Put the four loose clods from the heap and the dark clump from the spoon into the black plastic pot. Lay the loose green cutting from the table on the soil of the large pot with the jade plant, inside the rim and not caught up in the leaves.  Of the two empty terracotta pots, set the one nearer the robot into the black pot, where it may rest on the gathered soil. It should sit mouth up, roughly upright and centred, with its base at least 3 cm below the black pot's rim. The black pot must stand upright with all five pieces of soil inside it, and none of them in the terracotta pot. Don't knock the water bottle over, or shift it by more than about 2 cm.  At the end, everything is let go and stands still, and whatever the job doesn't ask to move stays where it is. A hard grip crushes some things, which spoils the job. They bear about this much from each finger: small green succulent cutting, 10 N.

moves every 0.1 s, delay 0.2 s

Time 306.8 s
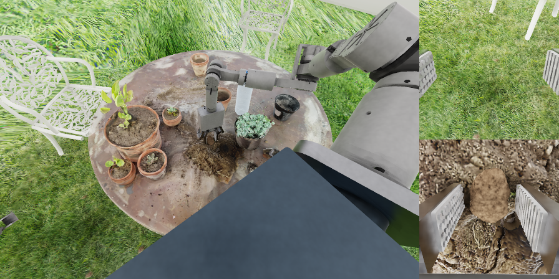C555 R502687377500600501593499538043e575599375 L319687288454568557579501562080e401631181 E464554

R500501500500501500495
R500500500500500500495
R501500500500500500495
R501500500500500500495
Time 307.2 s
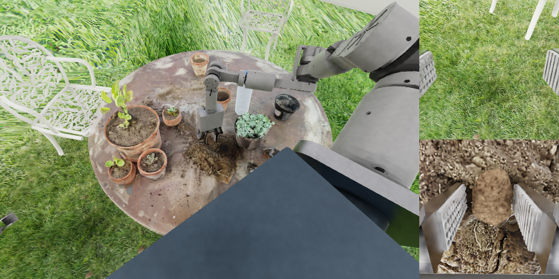C555 R502688377500600501593500537039e575600375 L319687288454568557579501562080e401631181 E464554

R500501500500500500495
R500501500500500499495
R501500500500500499495
R501500500500500500495
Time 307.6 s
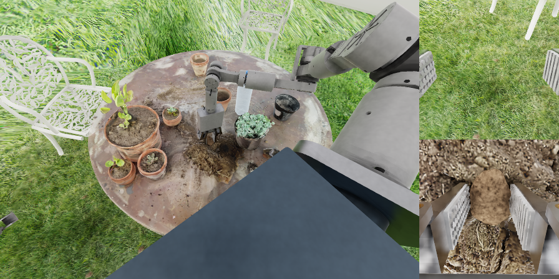C555 R501687377499600501593500537033e575600375 L319687288454568557579501562080e401631181 E464554

R501501500500500500495
R501501500500500500495
R501500500500500500495
R501494500500500500508
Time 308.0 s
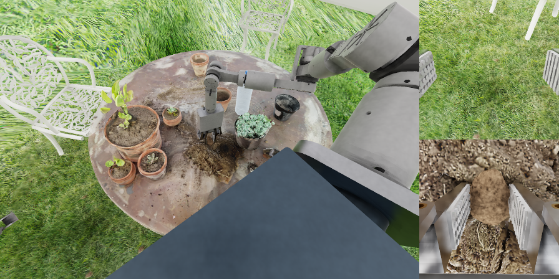C555 R501687377499600501593500537031e575600375 L319687288454568557579501562080e401631181 E464554

R501489501
R501486502
R501486501
R500486501
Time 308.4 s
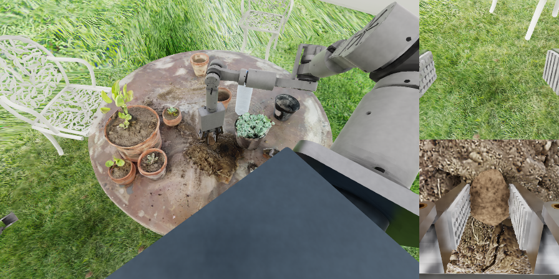C555 R503685377501600501593499537031e575599376 L319687288454568557579501562080e401631181 E464554

R500490501
R502491504500498500500
R505490506
R506489507500497500500
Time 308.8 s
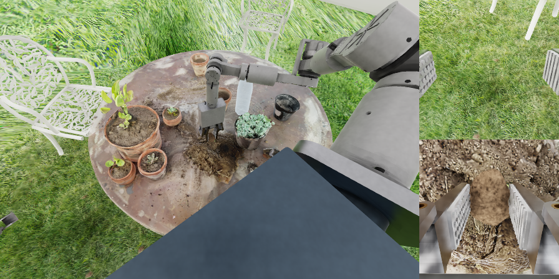C555 R503680377500600501593499538031e576596378 L319687288454568557579501562080e401631181 E464554

R506488507500497500500
R506488507500498500500
R506488507501497500500
R506489507
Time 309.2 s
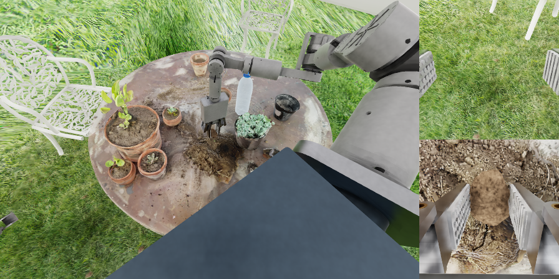C555 R506676380501600500591499541031e578593380 L319687288454568557579501562080e401631181 E464554

R504492505500498500500
R504492506
R505490507500498500500
R506489508500497500500
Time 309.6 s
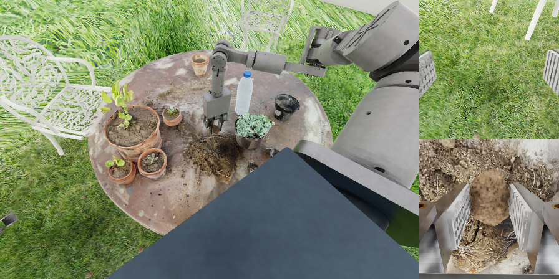C555 R508672382501600501590499544031e580590382 L319687288454568557579501562080e401631181 E464554

R507490508500497500500
R507489508500497500500
R507489507500497500500
R506489507501497500500
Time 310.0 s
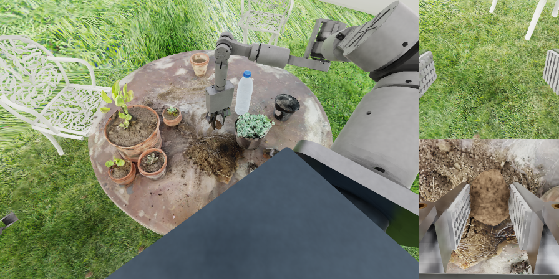C555 R510667385500600500588500548031e582586384 L319687288454568557579501562080e401631181 E464554

R505492506
R505493506500498500500
R507492507500497500500
R508491508500497500500
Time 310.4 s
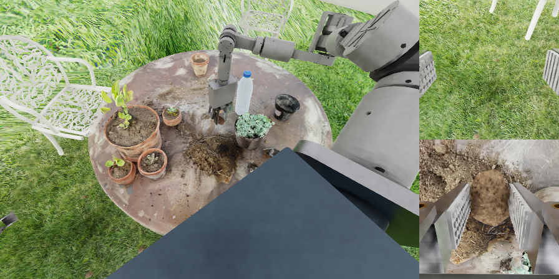C555 R512663388500600501586499551031e585582386 L319687288454568557579501562080e401631181 E464554

R508490508500497500500
R508490508500497500500
R508490508500497499500
R508491508500497499500
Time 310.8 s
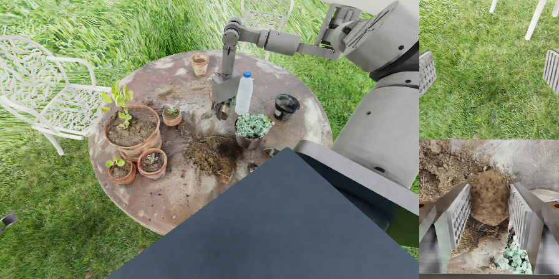C555 R515659391500600500584500555031e587578387 L319687288454568557579501562080e401631181 E464554

R505493506
R507494506500498500500
R509494507500497500500
R511493508501497500500
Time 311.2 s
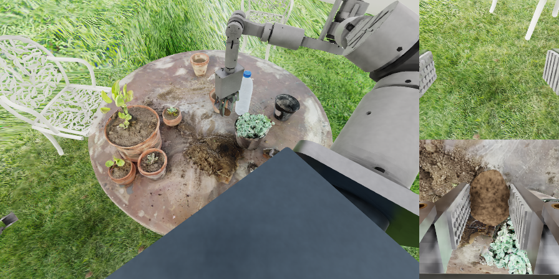C555 R518656393501600500581499558031e590575388 L319687288454568557579501562080e401631181 E464554

R511493508501497500500
R511494508500497500500
R510494508500497500500
R511493508500497500500
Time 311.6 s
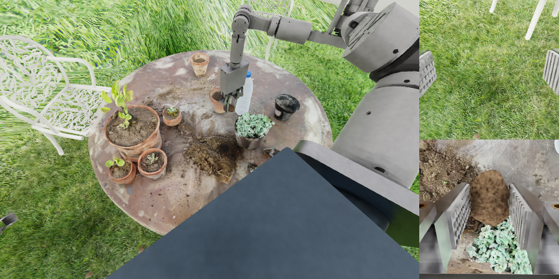C555 R522653396501600501579499562031e594570389 L319687288454568557579501562080e401631181 E464554

R508495506
R509497506500498500500
R511497507500497500500
R513497508500497500500
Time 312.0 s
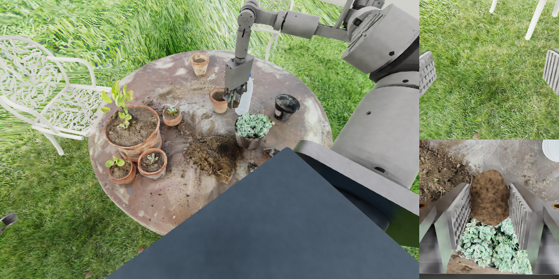C555 R526651399501600500576499565031e597567389 L319687288454568557579501562080e401631181 E464554

R512497507500497500500
R513497507500497499500
R513497508500497499500
R513497508500498500500
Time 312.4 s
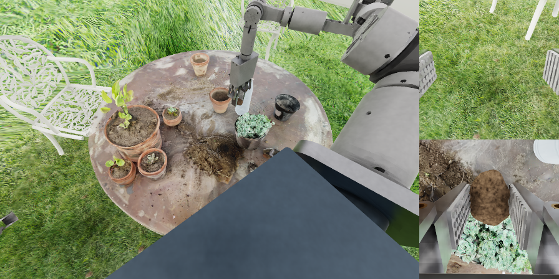C555 R530649402501600500573499569031e601563389 L319687288454568557579501562080e401631181 E464554

R509498506
R510500505500498500500
R512500506500497500500
R514500507500497500500
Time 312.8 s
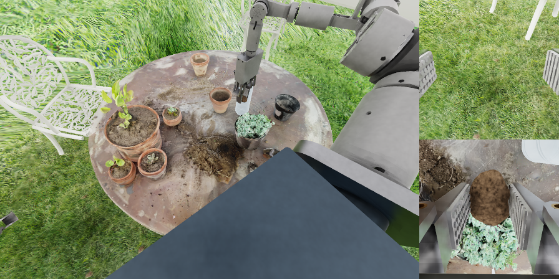C555 R535649405500600500570500572031e605559388 L319687288454568557579501562080e401631181 E464554

R513500506500497500500
R514500506500497499500
R514501507
R514501507500498500500
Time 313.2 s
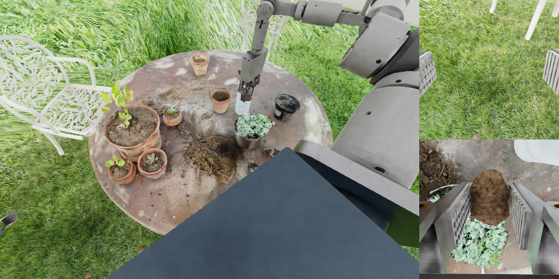C555 R540649408501600500567500574031e608556387 L319687288454568557579501562080e401631181 E464554

R510500505
R511501504501498500500
R512501505501497500500
R515502505500497499500
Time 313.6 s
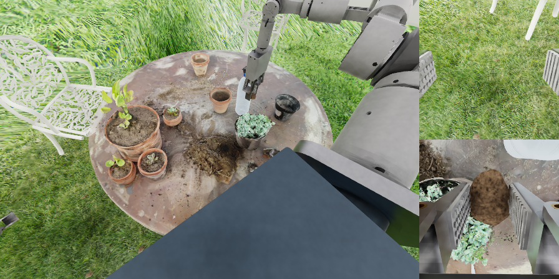C555 R544649410500600500565499576031e611553386 L319687288454568557579501562080e401631181 E464554

R514502506500497500500
R514502506500497500500
R515502505500497499500
R514501505
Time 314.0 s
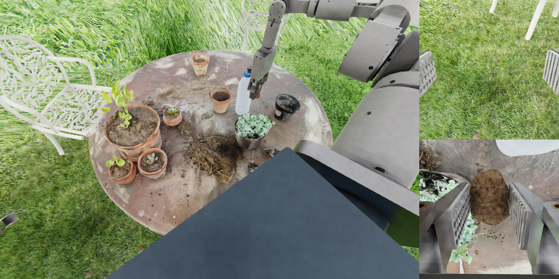C555 R549649413500600501561499579031e615550385 L319687288454568557579501562080e401631181 E464554

R511501504500499500500
R511502504500498500500
R513503504500497500500
R515503504500497499500
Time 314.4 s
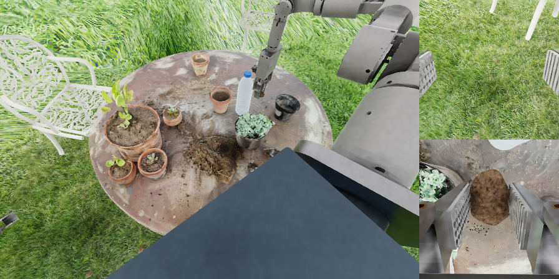C555 R555650415500600501558499582031e617546384 L319687288454568557579501562080e401631181 E464554

R515503504500497499500
R514502505500497500500
R515503505500498500500
R515503505500498499500
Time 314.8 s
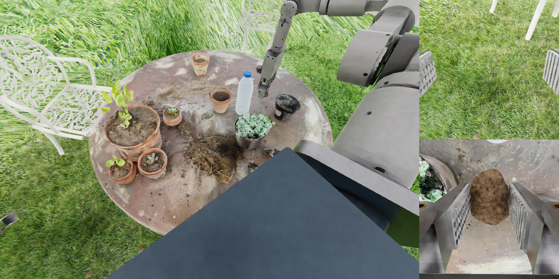C555 R560651417500600501554499584031e619543383 L319687288454568557579501562080e401631181 E464554

R511502503
R510502503500498500500
R512503503499497500500
R515504504499497500500
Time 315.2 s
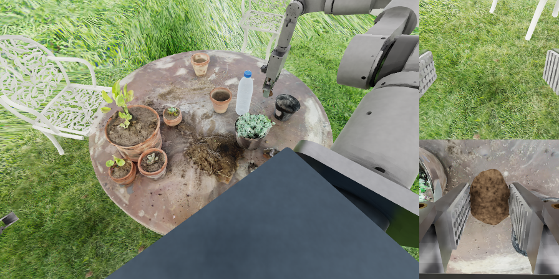C555 R564652419501600501551499586031e620541382 L319687288454568557579501562080e401631181 E464554

R514504504500497500500
R515504503500498499500
R514504503500497500500
R514504504
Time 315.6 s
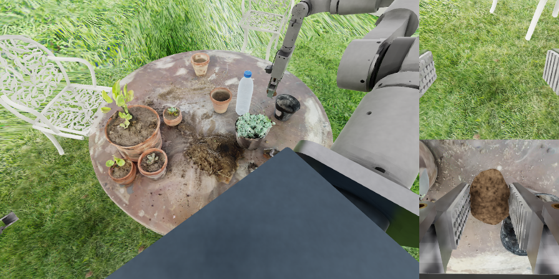C555 R570653420501600500547500588031e622539381 L319687288454568557579501562080e401631181 E464554

R513503503500499499500e505503497
R511503503500498499500e505505496
R511504503500497500500
R514504503500497500500
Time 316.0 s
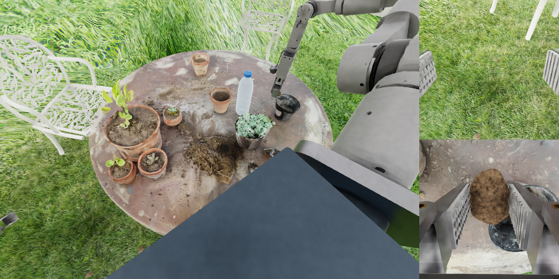C555 R575655422501600500544499590031e624538380 L319687288454568557579501562080e401631181 E464554

R514504503500497500500
R514504503
R513504503500498500500
R513504503500497500500
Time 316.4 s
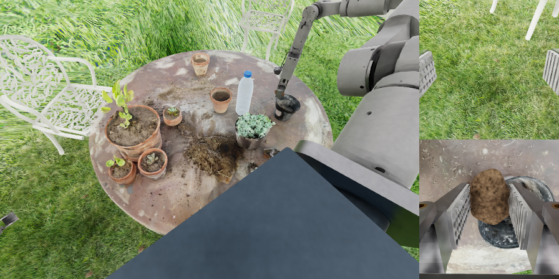C555 R580656424501600500540499592031e625539379 L319687288454568557579501562080e401631181 E464554

R511503503
R509503502500499500500
R508504502500498500500
R508504502
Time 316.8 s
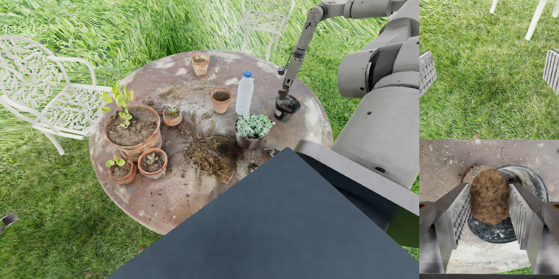C555 R585658425501600500537499593031e627540378 L319687288454568557579501562080e401631181 E464554

R506503502500499500500
R506502502
R505502501500498500500
R505502501
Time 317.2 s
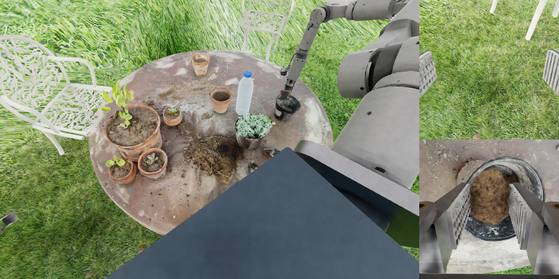C555 R588659426501600500535499594031e628541377 L319687288454568557579501562080e401631181 E464554

R504502501
R504502501
R503502501500499500500
R504502501
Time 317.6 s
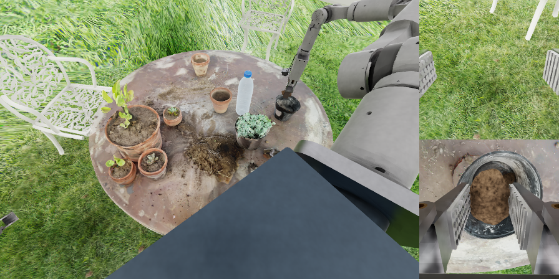C555 R589660427501600500534499594031e628542377 L319687288454568557579501562080e401631181 E464554

R504502501
R503501501500499500500
R503501501
R504502501
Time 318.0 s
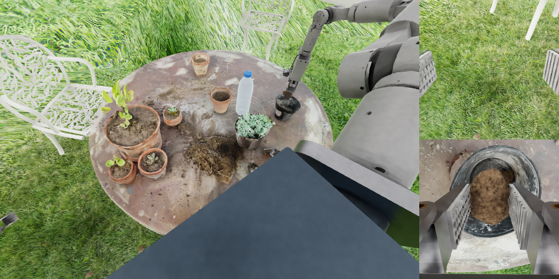C555 R591661427501600500532499595031e629542376 L319687288454568557579501562080e401631181 E464554

R504502501500499500500
R503502501
R503502501
R502501501
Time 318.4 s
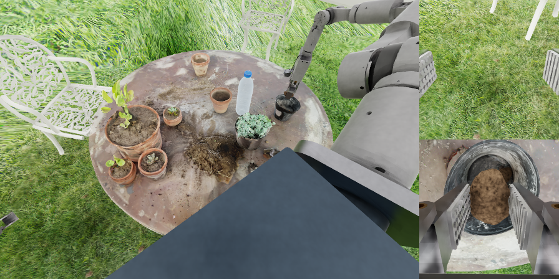C555 R592661428501600500532499595031e629543376 L319687288454568557579501562080e401631181 E464554

hold
hold
hold
hold
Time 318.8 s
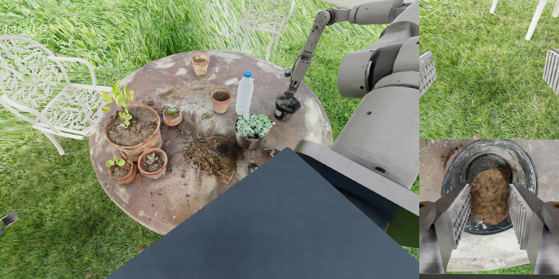C555 R593662428501600500531499595031e629544376 L319687288454568557579501562080e401631181 E464554

R500506500
R500512500
R499514500
R498514500
R498512500
R498512500
